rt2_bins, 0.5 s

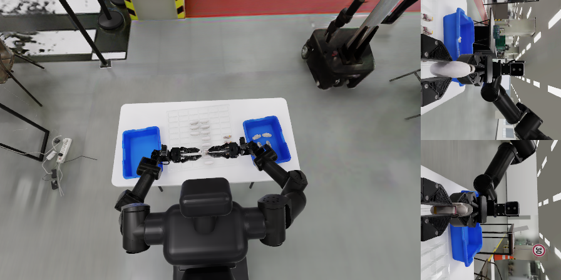R 386 -36 177, -1 100 -10, 100 1 -2, 12. L 384 27 165, 2 -100 0, -100 -2 0, 22. Camera 6 -22 1328, 37 -2 -93, -5 -100 0

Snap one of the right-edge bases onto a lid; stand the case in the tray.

0 128 133 128 143 129 129 255 128 128 128 128 128 128 255
